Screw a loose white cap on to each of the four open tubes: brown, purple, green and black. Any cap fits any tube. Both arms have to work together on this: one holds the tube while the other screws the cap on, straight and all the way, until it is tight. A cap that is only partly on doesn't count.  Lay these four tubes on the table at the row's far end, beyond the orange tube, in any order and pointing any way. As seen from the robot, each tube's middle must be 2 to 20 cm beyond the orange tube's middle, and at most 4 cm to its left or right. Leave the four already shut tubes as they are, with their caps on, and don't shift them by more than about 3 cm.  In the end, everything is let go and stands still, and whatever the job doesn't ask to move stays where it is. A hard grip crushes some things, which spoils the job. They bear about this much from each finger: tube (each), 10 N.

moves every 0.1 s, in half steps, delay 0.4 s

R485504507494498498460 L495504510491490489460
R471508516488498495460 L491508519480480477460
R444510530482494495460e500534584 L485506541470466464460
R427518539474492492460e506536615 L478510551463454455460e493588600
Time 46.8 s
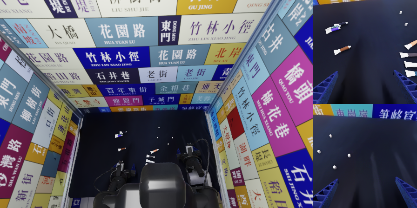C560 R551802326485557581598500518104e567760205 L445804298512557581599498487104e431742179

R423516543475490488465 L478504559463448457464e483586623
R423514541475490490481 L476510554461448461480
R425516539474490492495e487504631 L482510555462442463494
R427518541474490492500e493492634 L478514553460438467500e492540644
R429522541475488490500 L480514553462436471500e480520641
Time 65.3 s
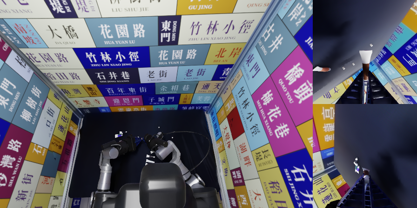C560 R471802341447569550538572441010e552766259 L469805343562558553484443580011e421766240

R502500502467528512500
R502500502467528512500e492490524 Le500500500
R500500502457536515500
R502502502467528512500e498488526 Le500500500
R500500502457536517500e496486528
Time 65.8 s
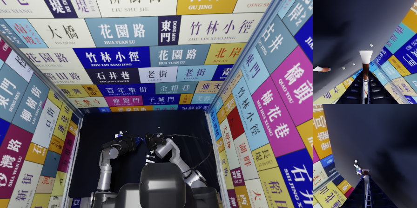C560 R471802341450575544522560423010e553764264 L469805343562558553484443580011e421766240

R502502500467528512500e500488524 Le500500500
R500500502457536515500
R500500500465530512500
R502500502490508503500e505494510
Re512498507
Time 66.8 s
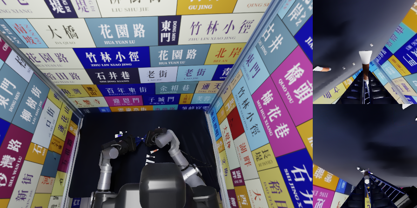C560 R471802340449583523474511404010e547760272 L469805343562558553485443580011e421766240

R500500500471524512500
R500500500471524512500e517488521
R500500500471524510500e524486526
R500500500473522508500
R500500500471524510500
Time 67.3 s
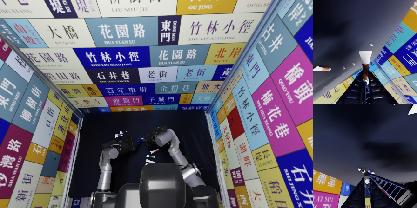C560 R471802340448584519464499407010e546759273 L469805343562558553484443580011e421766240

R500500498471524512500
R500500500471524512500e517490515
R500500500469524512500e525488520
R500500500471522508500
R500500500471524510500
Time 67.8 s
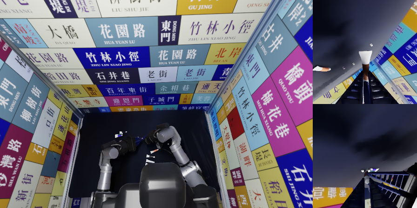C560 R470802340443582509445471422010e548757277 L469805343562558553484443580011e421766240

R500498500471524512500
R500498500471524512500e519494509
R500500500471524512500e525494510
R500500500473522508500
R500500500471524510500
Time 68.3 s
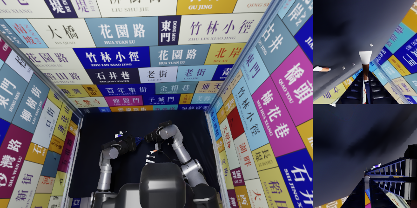C560 R470802340436577501435446447010e549755279 L469805343562558553484443580011e421766240

R500500500471524512500
R500500500471526512500e522498504
R500500500500500500500
R500500500500500500500
R498496502490510503500
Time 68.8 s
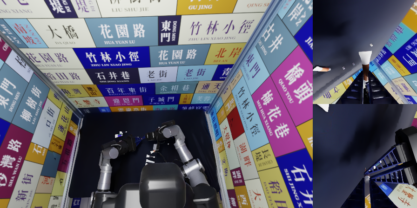C560 R470802340428569496433429479010e552755280 L469805343562558553484443580011e421766240

R500498502496504504500
hold
hold
hold
R500498502486512505500
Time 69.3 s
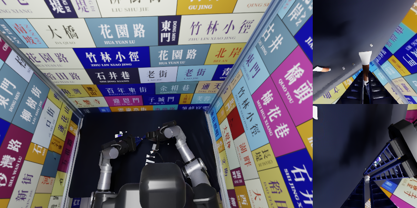C560 R470802340425566496434425491010e554754280 L469805343562558553484443580011e421766240

R500498502473524510500
R500500500483514507500
Re510498503
Re512496505
hold
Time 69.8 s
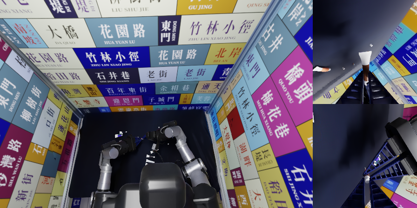C560 R470802340423564496436423501010e554755280 L469805343562558553484443580011e421766240

hold
hold
R500500502500500500514
R500500502500500500513
R500500500500500500508
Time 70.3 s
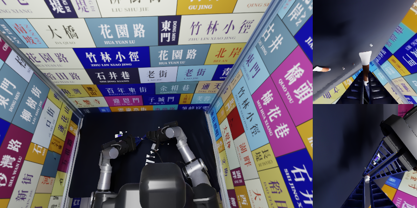C560 R470802340422562496438422507010e555755280 L469805343562558553484443580011e421766240

hold
hold
hold
R510494497
R519486493
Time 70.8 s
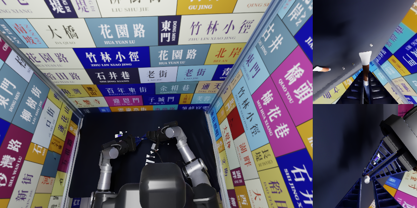C560 R469802340422562496438422507022e556755280 L469805343562558553484443580011e421766240

R524484494518492495500
R528482496537482491500e551500491
R540486495557466484500e563494494 L508502497496500504500e488494503
R551488493572452477500 L517506493489500509500e487494509
R554492496572448475500 L529506492485500517500
R556494500572446473500 L539508489481500521500
R558500504568444471500 L545508487483500521500
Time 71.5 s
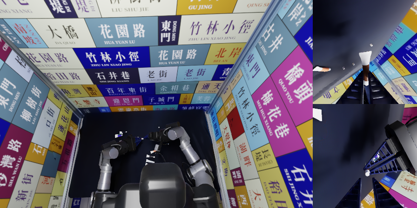C560 R476798339425566501434426485022e563755278 L469806343562558553484444581011e421766241

R556500504564442468500 L543508489480500523500
R556502508560442466500 L543510487480500523500
R553502510559440464500e534478502 L545510491483498521500e520488558
R555504510555436462500e530476506 L543516487479498521500e522484562
R556506508551436461500 L537520489478500525500
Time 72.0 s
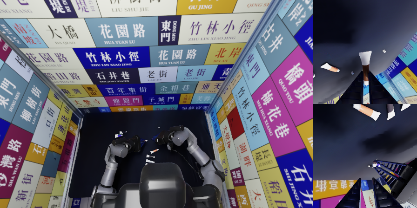C560 R491797340440579515449477417022e578751277 L476810339549577541491457590011e423766248

R557506514549436459500 L539520489480500525500
R555508512545434457500 L537522489480498523500
R555508514543432455500 L531526490478498523500e536466567
R553510512539432455500 L529530490478498525500e535458571
R555510514535430454500 L518534495480498527500
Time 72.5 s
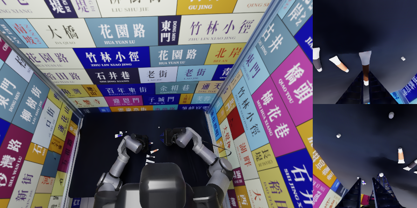C560 R506798342456585528509535407022e588744279 L487815335530592525496475597011e431762262

R559510514533430454500e516476503 L521536491480498525500
R559512516531430454500e514480503 L508530497485498519500
R555514512527430454500 L500522500489498513500e528462536
R555512516525428454500 L498520502495498508500e504472528
R553512514521426453500 L493516508
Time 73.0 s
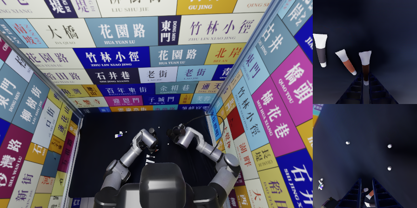C560 R520801345470588537572546447022e594734282 L494822332511599508498492600011e442755277

R541510511514446465500 L496510504
R529508510510464477500
R516504507507482488500e502502496
R506500502e500508496 Le493490510
Le493490510
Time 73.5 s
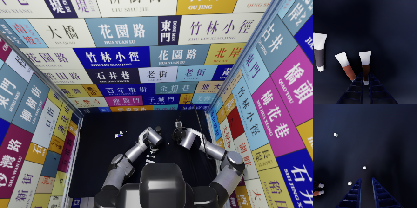C560 R536804349482588543597509523022e598727283 L495828331501600500496500600011e449749283

L496500504
hold
hold
hold
hold
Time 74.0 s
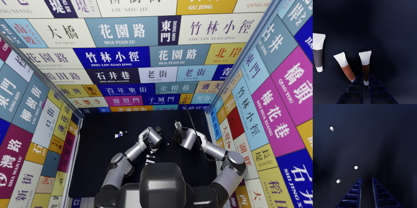C560 R539805350483588544594500535022e599726283 L495828332500600500497500600011e449748284

hold
hold
hold
R492504505 L500498502500500500510
R483508511 L500498502500500500510
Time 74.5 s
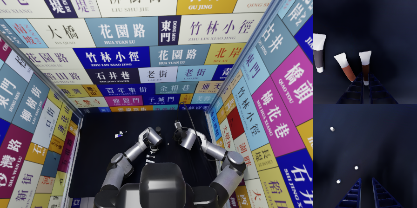C560 R538805350483588544594500535022e599726283 L495828331501600500497500600011e449748284

R470512522 L500498500500500500506
R462516527 L498498500
R458518527 L496472500e479482517
R462518527 L492448501e470474524
R460518527 L456420525
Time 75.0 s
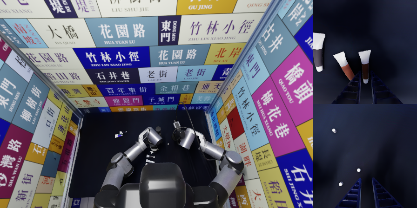C560 R535806352483588544594501535022e596728284 L496828332501600500497500600020e448747285

R460518529 L429406535504500500500
R458520529 L398430555510496501500
R460520529 L390462557510496501500
R460520529 L376494556508494501500
R464520528 L378508558508494499500
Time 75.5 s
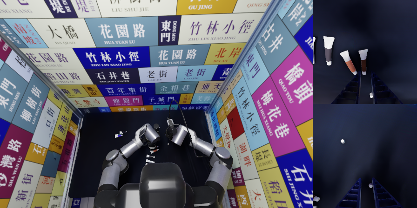C560 R524811359483588544594501535022e584732290 L489816334500600500496500600020e440743288

R464522528 L374524555508494501500
R462522529 L376532556508494501500
R464524528 L380544550508492501500
R466526526 L384550548508492503500
R479524519 L414550532504494502500
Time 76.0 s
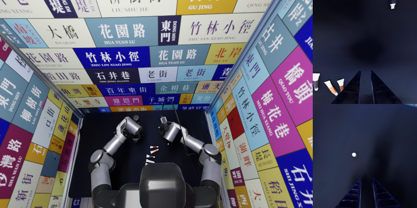C560 R513815365483588544594501535022e571735294 L462809348500600508493492599020e423738288

R489520513 L442542522504494500500
R499512508 L479522511
L492508499
L502500500
hold
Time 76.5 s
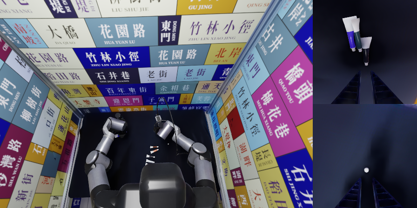C560 R503822371483588544594501535022e555736296 L432820362498599517489483598020e418736287

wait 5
R500504500 L500506498496500504494
R498506502 L500510498493500508494
R498506502 L498508500495500508500
R498506502498498500500 L494508500497500508500
R498508502 L494510502495500510500
R498504504 L500506502495500508500
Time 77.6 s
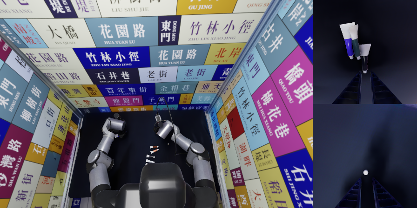C560 R503823372483588545594500535022e553736296 L430823363498599516488484598018e420736288

R498506504 L498506504
R498508506 L494510502
R498510506 L496512502
R498508506 L496510504
R498506504 L498508504
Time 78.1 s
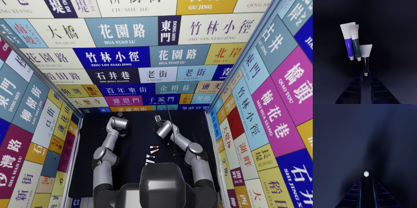C560 R503825372483588544593500536022e550736296 L430825363491599512490487599015e428734292

R500504504 L498506502
R498504504 L500506502e504502500
R500500500 L500500500
R500500500 L500500500
L496502500
